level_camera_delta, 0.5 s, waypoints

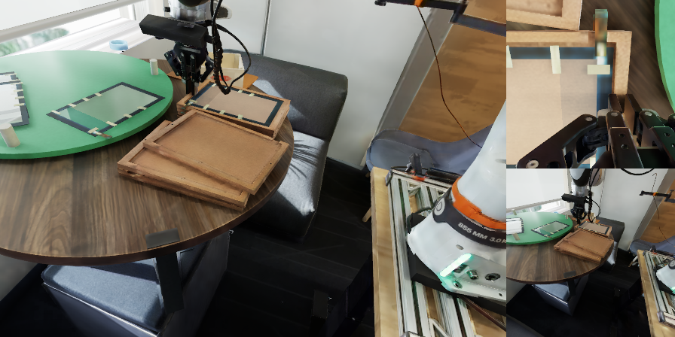R -118 336 688, 0 100 1, -95 0 32, 12. Camera 391, 8 65 76, 99 -12 0

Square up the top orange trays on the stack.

R498499502500501500488
